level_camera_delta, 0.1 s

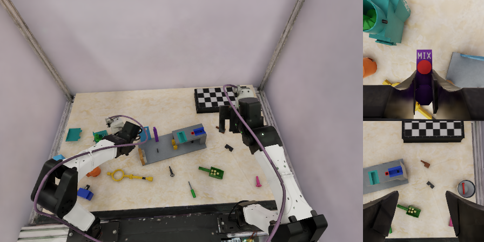R 203 691 468, -4 60 80, 100 0 5, 90. L -277 892 463, -37 73 57, 86 4 51, 24. Camera 983, 0 83 56, 100 0 0

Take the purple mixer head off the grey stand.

R500500500500500500500 L497521503501496495476
